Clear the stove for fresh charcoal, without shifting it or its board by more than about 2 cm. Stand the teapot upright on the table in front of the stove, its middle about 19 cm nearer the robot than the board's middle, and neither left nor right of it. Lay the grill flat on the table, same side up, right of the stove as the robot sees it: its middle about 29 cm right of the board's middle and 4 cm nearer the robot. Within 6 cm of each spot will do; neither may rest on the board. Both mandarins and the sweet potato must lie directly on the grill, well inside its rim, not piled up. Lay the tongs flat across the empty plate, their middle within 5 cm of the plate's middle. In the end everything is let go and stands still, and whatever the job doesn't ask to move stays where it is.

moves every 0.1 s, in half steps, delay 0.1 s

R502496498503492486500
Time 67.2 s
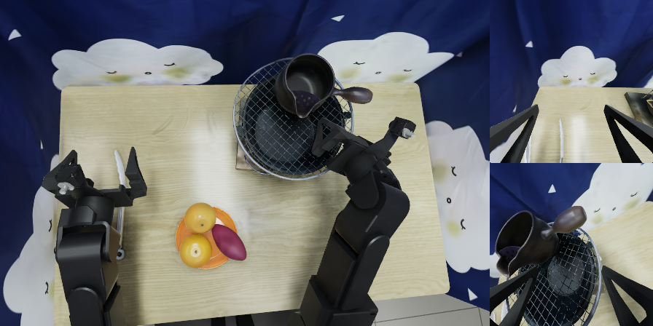C580 R559631285496560580589539476099e559645181 L447632274494536593600500506099e443644157

R506490498508486473500 L502506498
R510490497509482465494e583498488 L500508498
R510486495509482465494e587496491 L500506498
R510480497511480463493 L500504498
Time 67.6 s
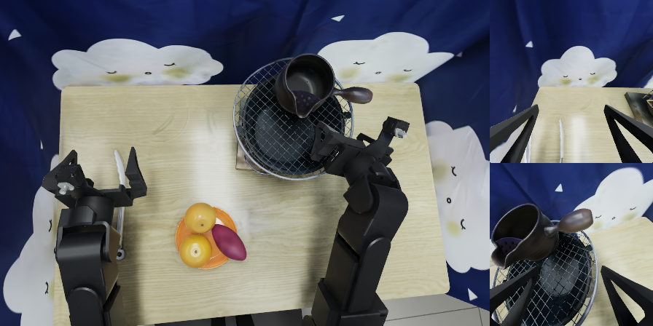C580 R560630285498558582596523486095e567645180 L447632274494536593600500506099e443644157

R506482496513482465500
R506484496511482465494
R506486494509482465500
R508482499513482465494
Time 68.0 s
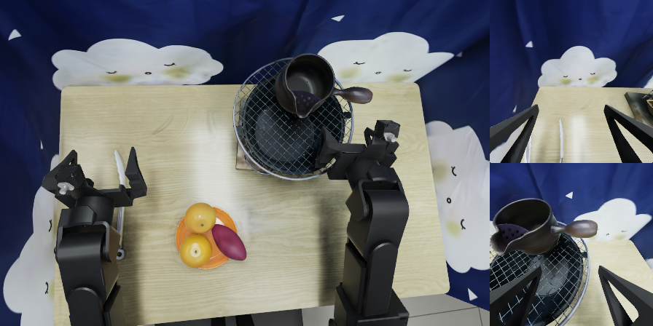C580 R561628284500552585600499501087e580643179 L447632274494536593600500506099e443644157

R506484498511482465500
R506486496509482465495
R504484498511480467500
R506486498511482465494
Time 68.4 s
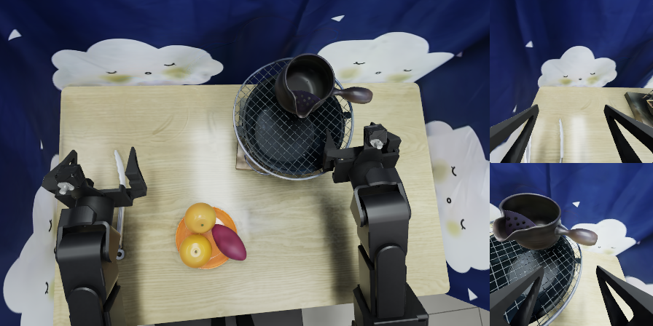C580 R563626285500546589596474513081e592640179 L447632274494536593600500506099e443644157

R508488501511482465500
R504486500511480467495
R506488500511482465500
R504490500511482465500
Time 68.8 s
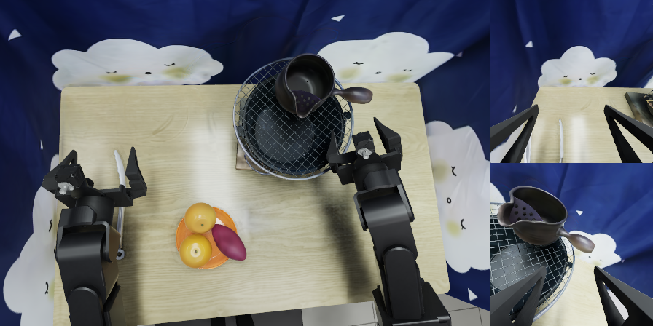C580 R564624285499540592584450522074e602635179 L447632274494536593600500506099e443644157

R502490500509482467500
R506490502509482465500
R506488504511480465500
R506490506509480465495
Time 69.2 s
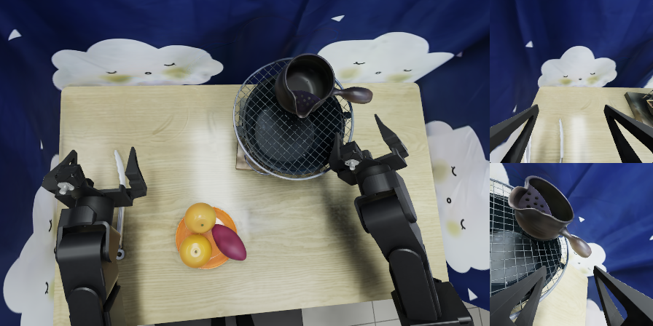C580 R565623285496535594565430529073e612629180 L447632274494536593600500506099e443644157

R507488511509482465495
R507486513511482467500
R507490513511482467500
R509496513509482465500
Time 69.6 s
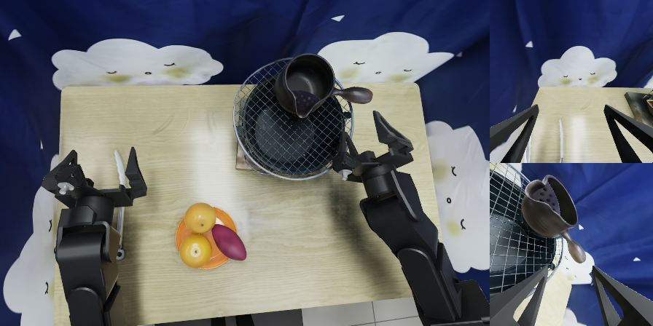C580 R565621286490530595542415531068e621622183 L447632274494536593600500506099e443644157

R511498515509484465500
R513498517509484465500
R509500517509484465500
R513500517509484465500
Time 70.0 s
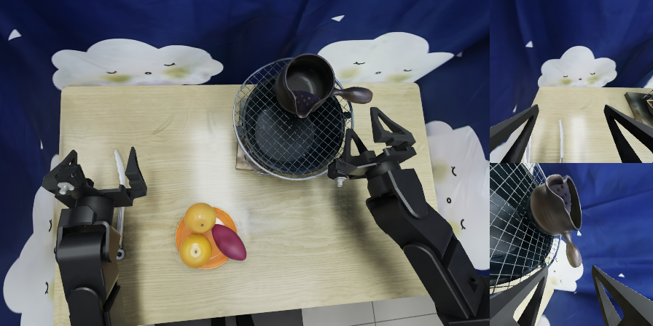C580 R566621288484526595516405529068e627614186 L447632274494536593600500506099e443644157

R511502517509482467500
R511500515504492478500
R509502511501500492500
R502498506
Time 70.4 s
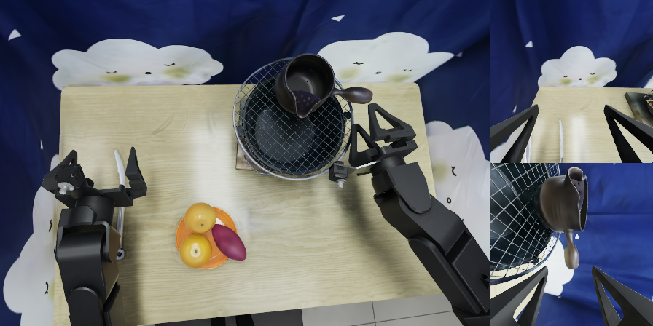C580 R567621290480525595495403525068e632608189 L447632274494536593600500506099e443644157

R504502504
R504502504
R504502504
R504500504
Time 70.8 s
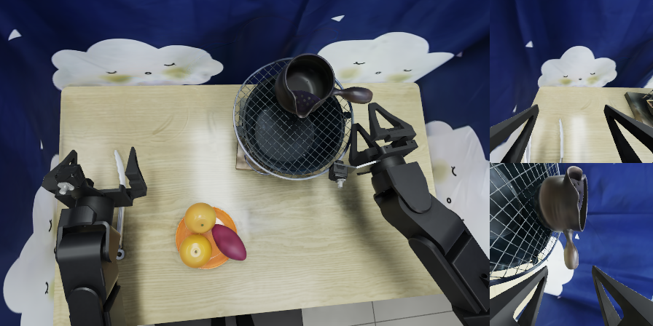C580 R567621290480525595495403525068e632608189 L447632274494536593600500506099e443644157

hold
hold
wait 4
R494506530500496500494
R490512557500492500494
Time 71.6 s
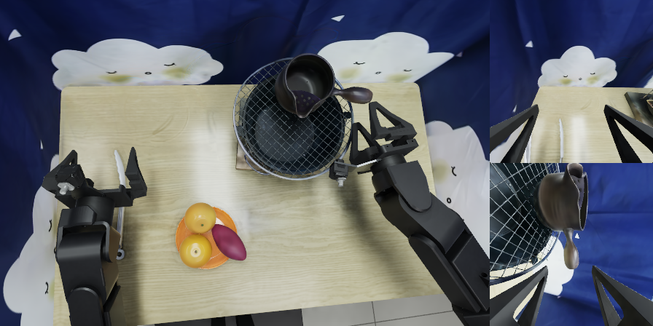C580 R567621291479525595495403524067e631608190 L447632274494536593600500506099e443644157

R495514562500496502500
R494522552
R488524547
R490514531498500502460
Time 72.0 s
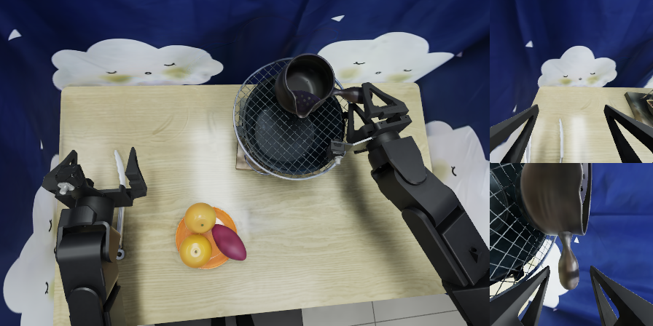C580 R566623302476525594494403524062e628610197 L447632274494536593600500506099e443644157

R497506512498500500460
R498504498498500500460
R498502498500500500470
R496502498500500500470
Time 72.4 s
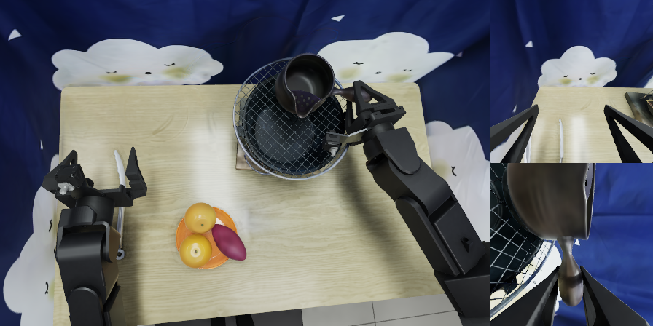C580 R565624305476525594494403524031e626611200 L447632274494536593600500506099e443644157

R498502498498500500470
R498456494
R499408490
R495412492508496501490
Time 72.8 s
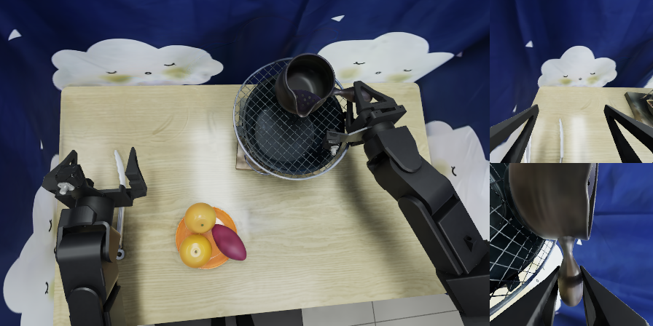C580 R565623304478531593493405530031e626610201 L447632274494536593600500506099e443644157

R492426499516496503490
R492462499510498503490
R492474497506498502490
R492472499506498504490
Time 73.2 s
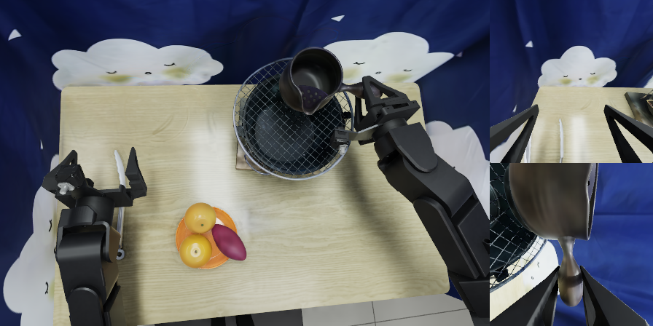C580 R566617304477529593493404528030e628607202 L447632274494536593600500506099e443644157

R492472499506498504490
R494474500506500502490
R496480500
R498488500
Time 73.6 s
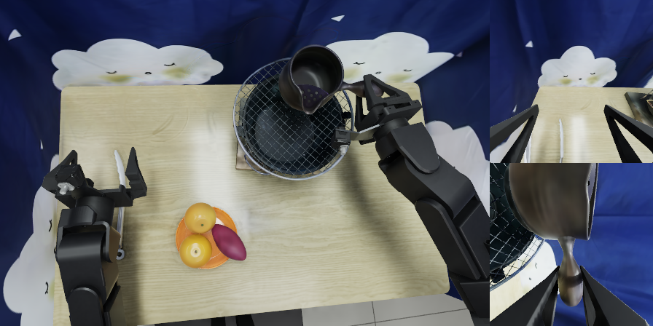C580 R565615303476527593493404526030e628607202 L447632274494536593600500506099e443644157

R500494502
R500498500
hold
hold
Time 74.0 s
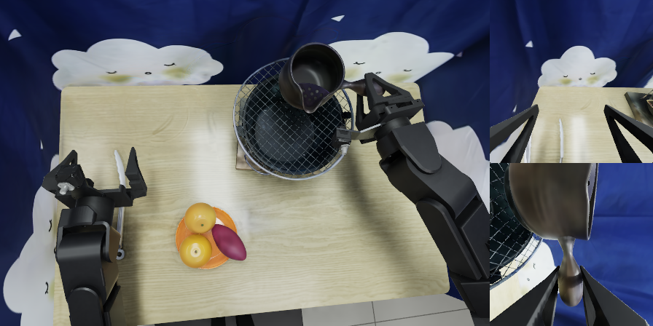C580 R565613303476526594494403525030e628607201 L447632274494536593600500506099e443644157

hold
R498502470500498500490
R497502440500494500490
R496504417500492500490
R498508444498494498490
R496504446498494498490
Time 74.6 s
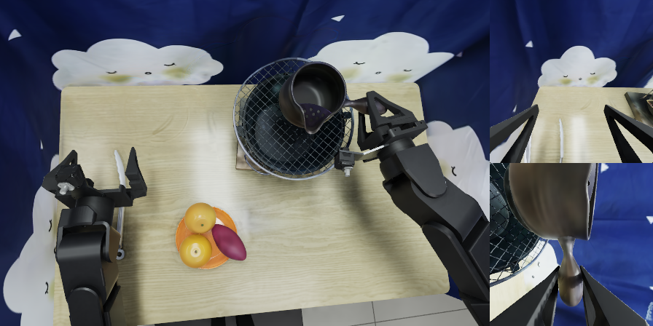C580 R564613293473525593494403525030e632605194 L447632274494536593600500506099e443644157

R499500438500496500490
R498506418498492498490
R494512443496494498490
R496504446498494498490
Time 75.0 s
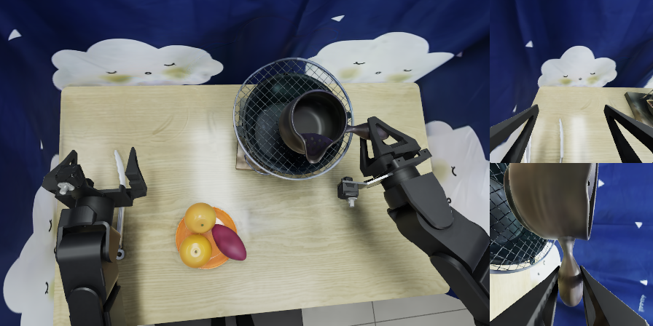C580 R564613282470526592493403525030e637602187 L447632274494536593600500506099e443644157

R499498438
R499510416498492498490
R494510443498492498490
R498506446498494498490
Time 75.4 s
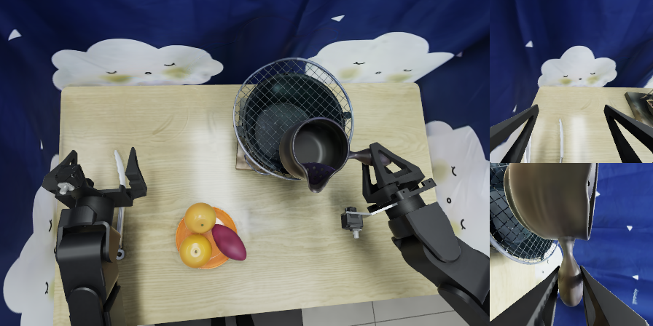C580 R563613270467525591493403524030e641597179 L447632274494536593600500506099e443644157

R499502438500494500490
R497512415496492496490
R494512443496494496490
R496520452498492498490
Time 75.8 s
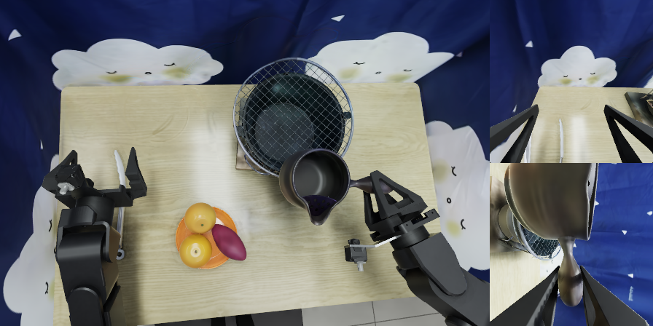C580 R563613259464526590492403525030e644591172 L447632274494536593600500506099e443644157

R498534448502492498490
R500562428492492495490
R500576452492492499490
R502588476494492498490
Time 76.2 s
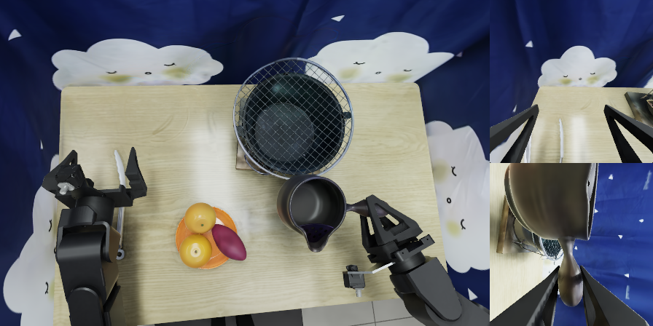C580 R562617249458523588491403521030e645589166 L447632274494536593600500506099e443644157

R513602493492498495490
R514586495490502495490
R510582495492500495490
R504580498496496498490
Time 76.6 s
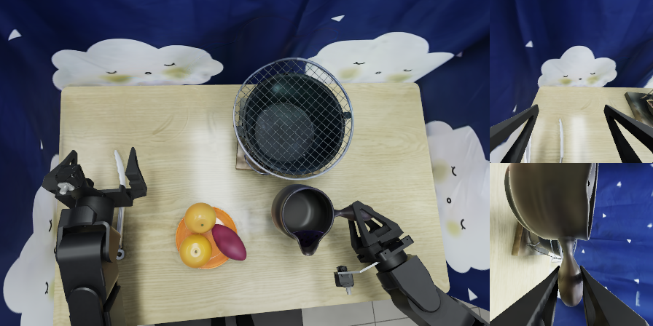C580 R562629248455523586489403521030e643593163 L447632274494536593600500506099e443644157

R506602500492496497490
R512580503494498496490
R512578505494502496490
R504578506
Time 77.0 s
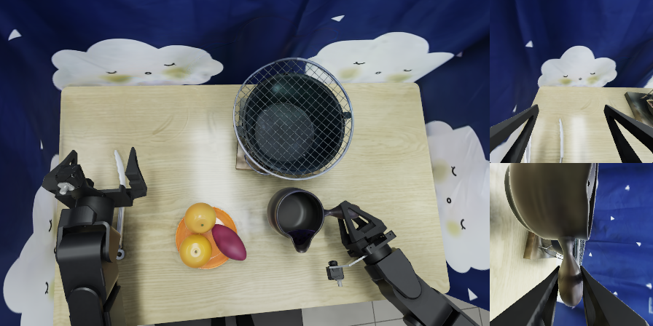C580 R562641248452524585488403521030e639600162 L447632274494536593600500506099e443644157

R504596506
R508578501494502496490
R510578503494502496490
R502578504
